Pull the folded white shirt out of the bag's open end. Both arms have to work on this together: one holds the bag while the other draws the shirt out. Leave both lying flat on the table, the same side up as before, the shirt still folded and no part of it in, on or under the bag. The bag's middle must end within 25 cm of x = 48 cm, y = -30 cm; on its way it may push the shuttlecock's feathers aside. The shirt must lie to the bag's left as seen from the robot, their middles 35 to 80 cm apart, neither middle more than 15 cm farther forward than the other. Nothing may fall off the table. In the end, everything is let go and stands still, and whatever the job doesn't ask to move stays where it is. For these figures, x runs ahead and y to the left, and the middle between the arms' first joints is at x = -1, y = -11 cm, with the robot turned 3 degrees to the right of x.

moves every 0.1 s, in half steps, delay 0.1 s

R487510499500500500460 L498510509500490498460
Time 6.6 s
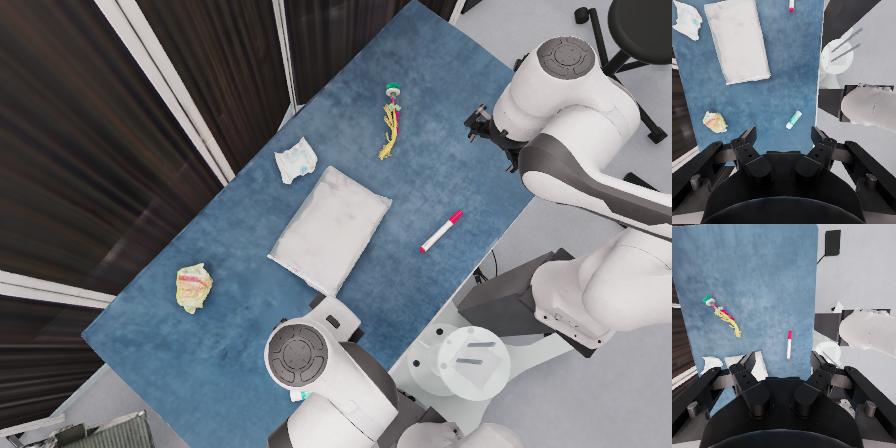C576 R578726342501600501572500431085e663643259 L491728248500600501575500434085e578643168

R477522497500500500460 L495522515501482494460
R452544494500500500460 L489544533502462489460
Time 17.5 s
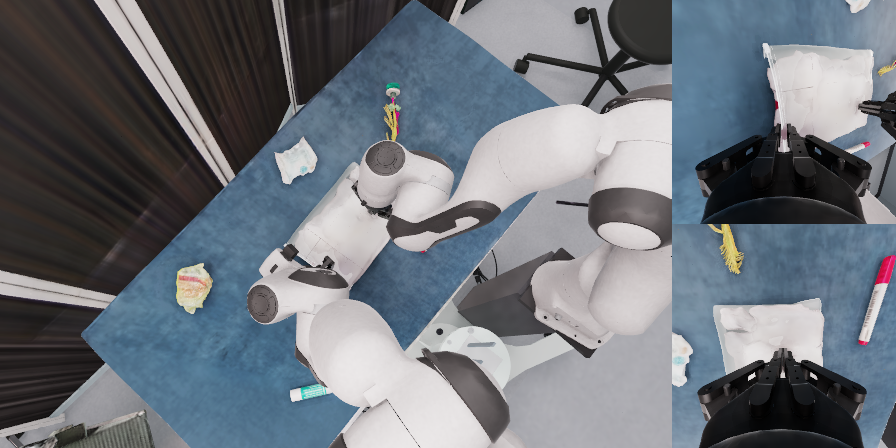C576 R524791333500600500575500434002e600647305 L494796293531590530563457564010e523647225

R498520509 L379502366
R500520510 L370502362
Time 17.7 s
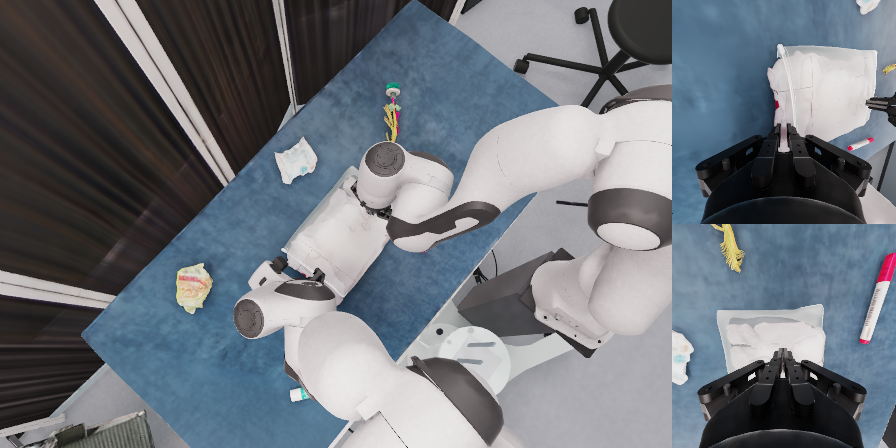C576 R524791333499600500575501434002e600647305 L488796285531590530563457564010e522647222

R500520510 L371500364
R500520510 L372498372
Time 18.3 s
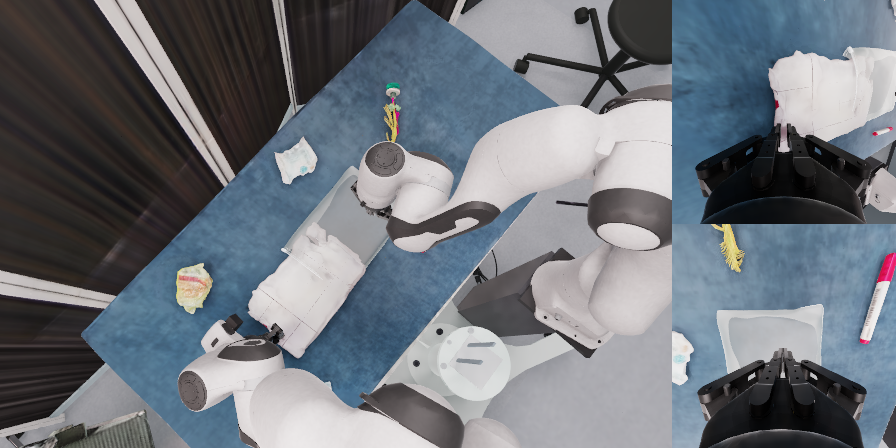C576 R524791333499600500575501434002e600647305 L465796255531590529562457565010e515647213

R500520510 L360506389
R500520510 L358510389
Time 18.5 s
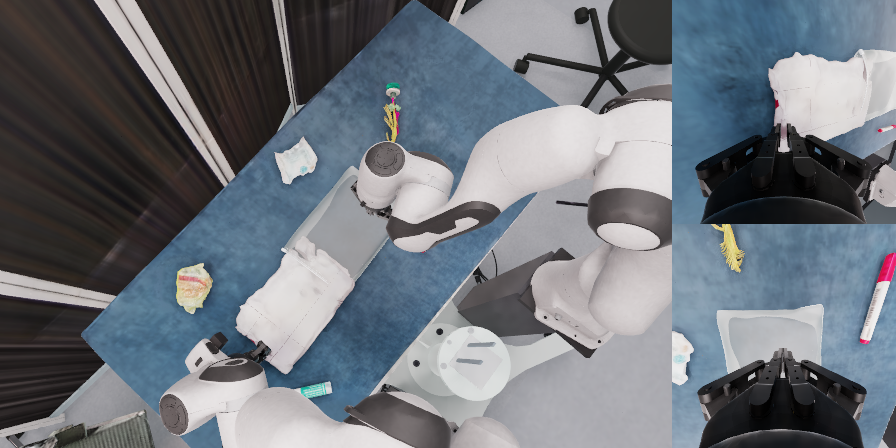C576 R524791333499600500575501434002e600647305 L458795246531591529562458566010e513647210

R500520510 L354512390
R500520508 L362518401
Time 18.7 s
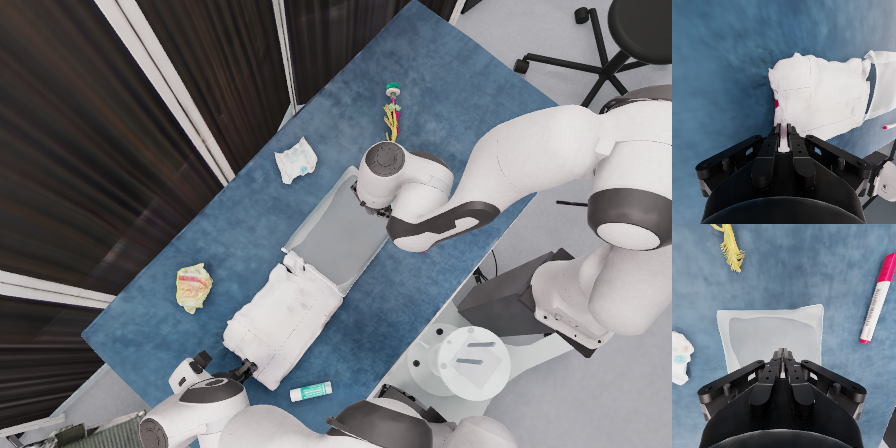C576 R524791333499600500575501434002e600647305 L451795237531590530562457566010e509649208

R500520508 L368524410
R500520508 L390522434
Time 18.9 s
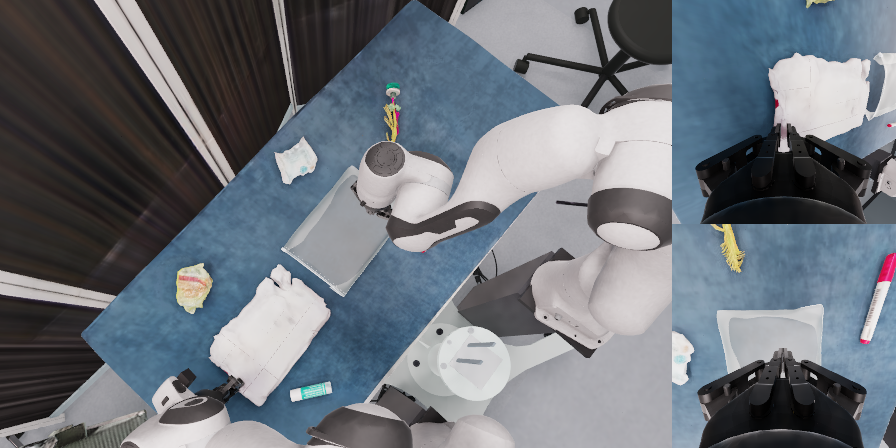C576 R524791333499600500575501434002e600647305 L444795228531590530562457566010e506651206

R500520508 L406520451
R500520508 L427516475
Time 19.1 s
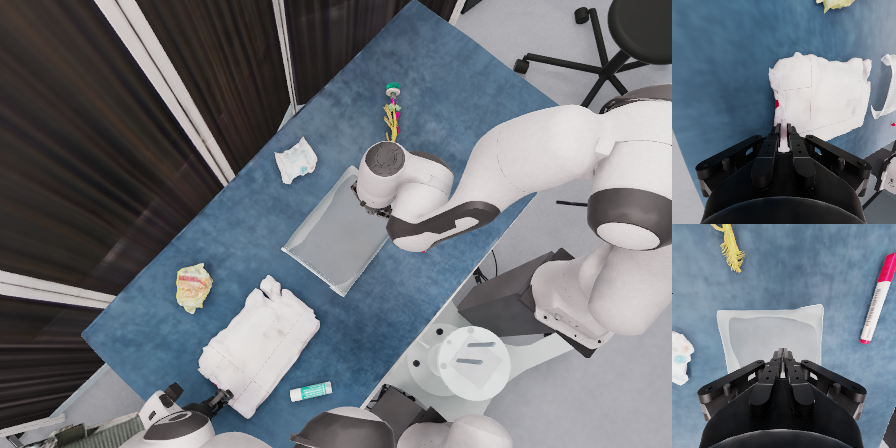C576 R524791333499600500575501434002e600647305 L438796223531590530562457566010e502653205

R500520508 L443512490
R500520508 L453508498
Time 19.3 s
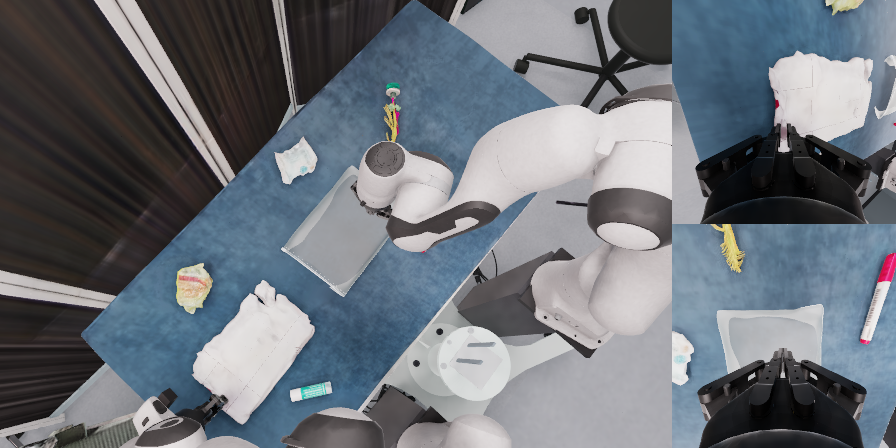C576 R524791333499600500575501434002e600647305 L436796221531590530562457566010e500655205

R500520508 L457506499
R500520508 L459506499501500506491
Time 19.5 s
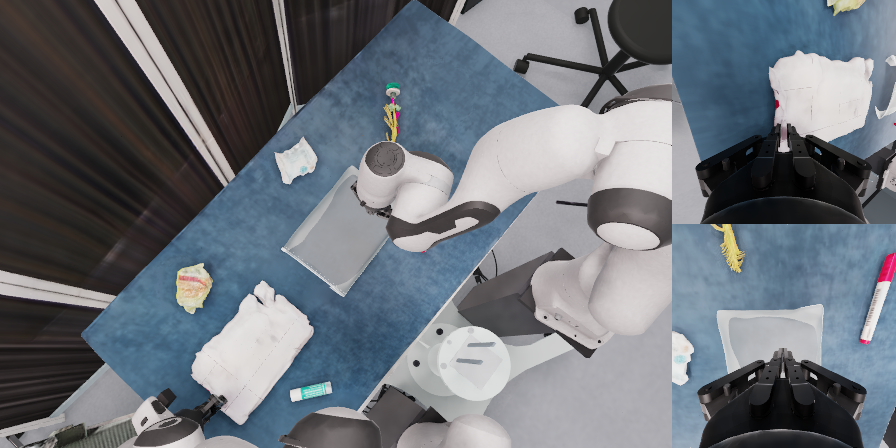C576 R524791333499600500575501434002e600647305 L436797221531590530562457566010e500655205

R500520508 L459506499501500506491
R500520508 L463506498
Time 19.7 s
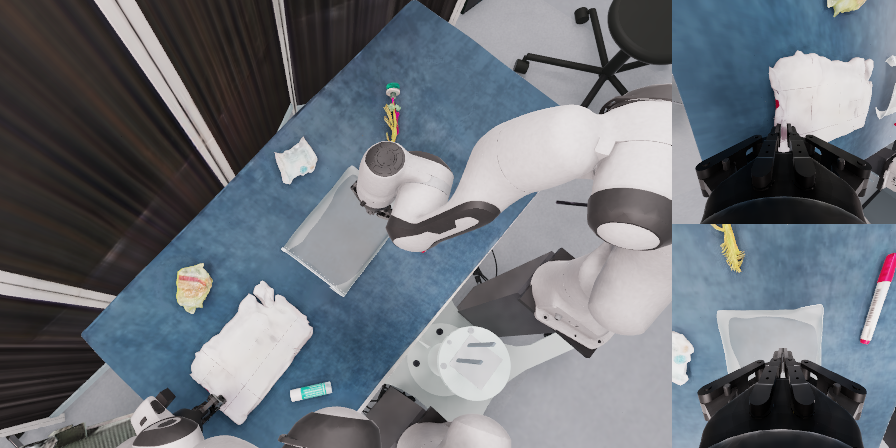C576 R524791333499600500575501434002e600647305 L435797221531590530562457565010e499656205

R500520508 L471506498
R500520508 L483504497
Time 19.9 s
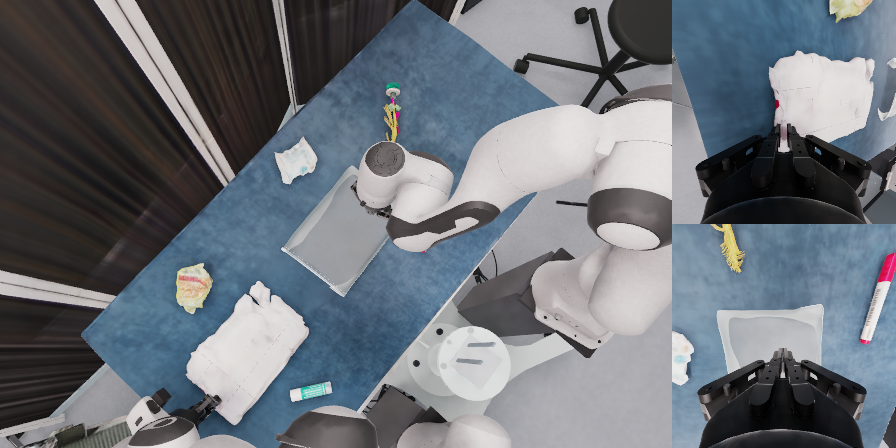C576 R524791333499600500575501434002e600647305 L432797221530591530563458565010e498657205

R500520508 L492502500
R500520508
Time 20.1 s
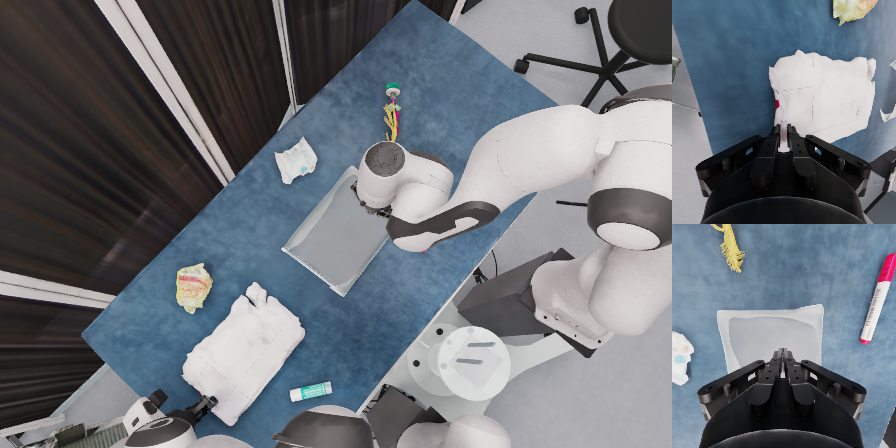C576 R524791333499600500575501434002e600647305 L430798220529591529563458565010e498657205

R500520508 L503498503
R500520508 L503496505
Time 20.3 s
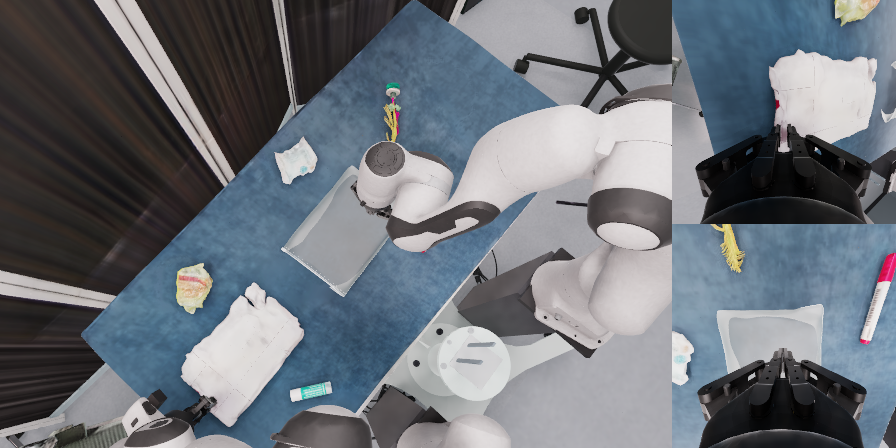C576 R524791333499600500575501434002e600647305 L430798220529591529563458565010e497658205

R500520508 L505496503
R500520508 L505496503
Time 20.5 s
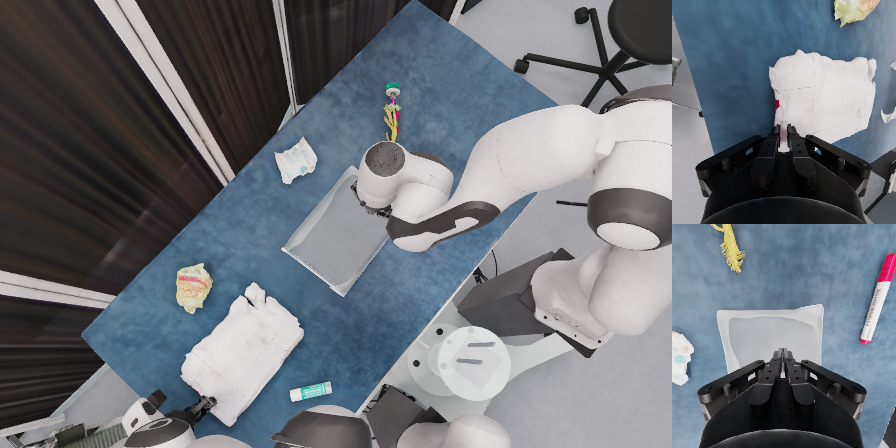C576 R524791333499600500575501434002e600647305 L430798220529591530563458565010e497658205

R500520508 L505498503
R500520508 L505498503
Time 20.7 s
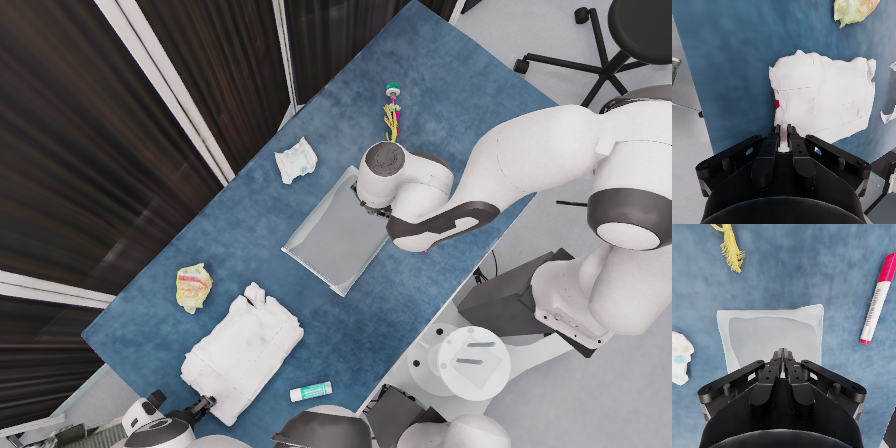C576 R524791333499600500575501434002e600647305 L430798220529591530563458565010e497658205

R500520508 L504498501
R500520508 L506498501
R500520508 L506498501500500500514
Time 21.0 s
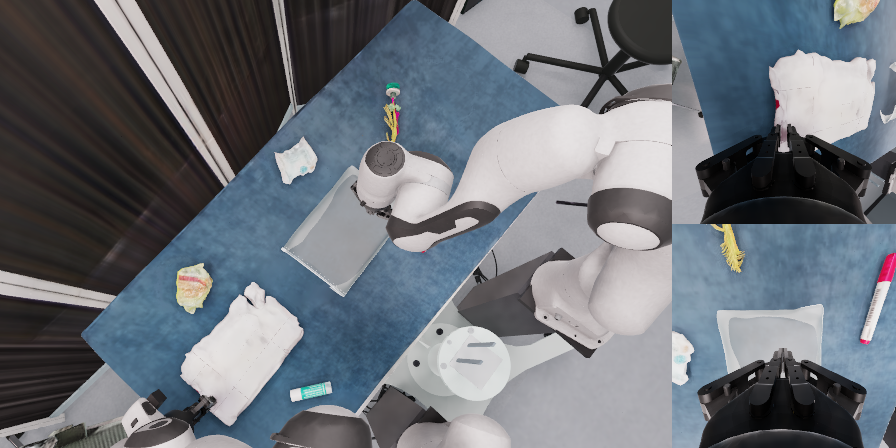C576 R524791333499600500575501434002e600647305 L430798220529591530563458565010e497658205

R500520508 L506498501500500500514
R500520508 L504498501500500500514
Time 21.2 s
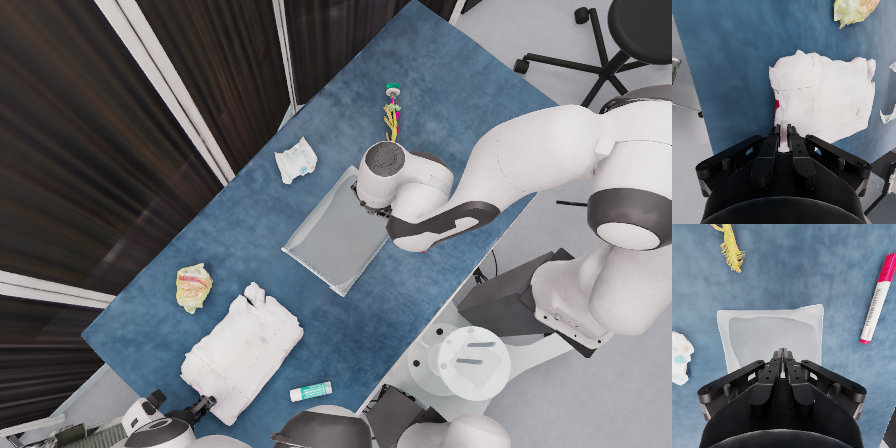C576 R524791333499600500575501434002e600647305 L430798220529591530563458565014e497658205

R500520508 L504498501500500500505
R500520508 L504496501
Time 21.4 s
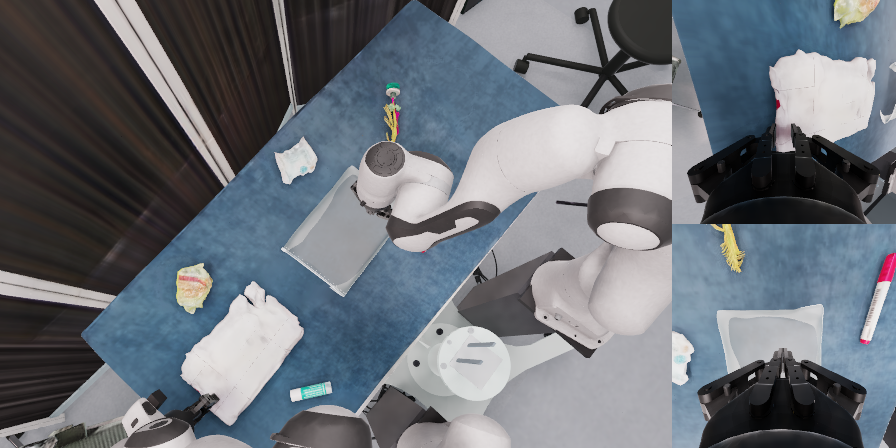C576 R524791333499600500575501434002e600647305 L430798220529591530563458566024e497658205

R500520508 L504496501
R500520508 L502496502
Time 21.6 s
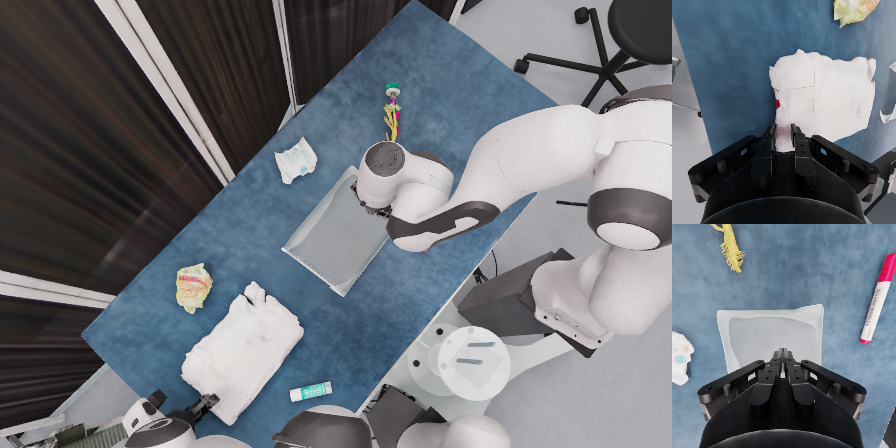C576 R524791333499600500575501434002e600647305 L430798220529591530563458566023e497658205

R500520508
R500520508
